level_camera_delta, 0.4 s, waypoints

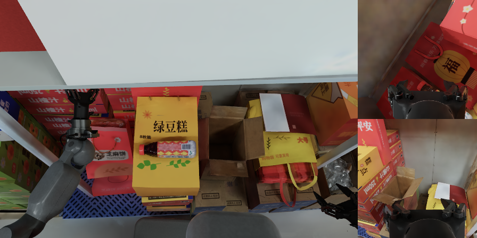R 524 1035 238, -28 57 78, 95 3 32, 89. L -314 890 615, 4 -45 89, 55 75 36, 89. Camera 1077, 2 90 43, 100 -2 0

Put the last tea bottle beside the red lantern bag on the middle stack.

L594543429487520585501
